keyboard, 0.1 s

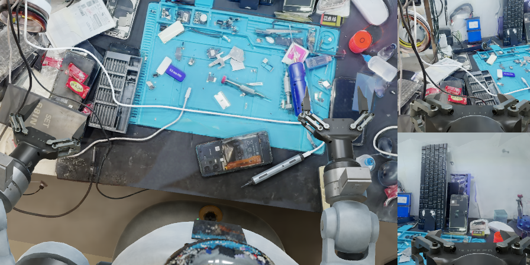R 273 1057 263, -1 26 97, 100 2 0, 103. L -276 1060 213, 32 58 75, 92 1 -40, 103. Camera 1203, 0 99 16, 100 0 0

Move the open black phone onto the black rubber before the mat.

R> a3 f1 s2 k1 q2 l1
